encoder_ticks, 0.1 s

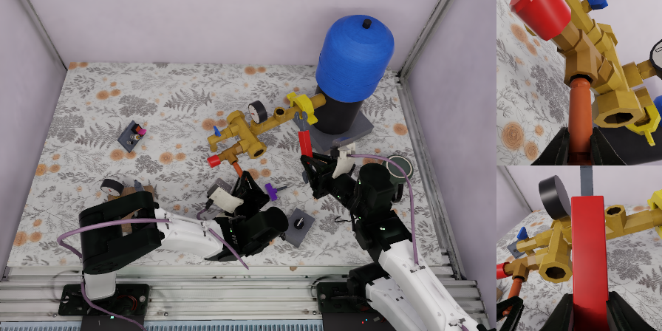R joints 18 40 22 4 -18 13, 270 -171 225, 80 56 -23, 49 -82 -29, 18. L joints -74 108 53 19 -75 -94, 262 -23 146, 99 6 -16, 17 -49 86, 13. Camera -161 4 956, 49 -4 -87, -1 -100 4
2249,2503,2301,2098,1845,2196,18,1203,3274,2656,2263,1197,973,13

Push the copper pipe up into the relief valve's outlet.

2249,2503,2301,2098,1845,2196,0,1206,3273,2663,2249,1204,961,0
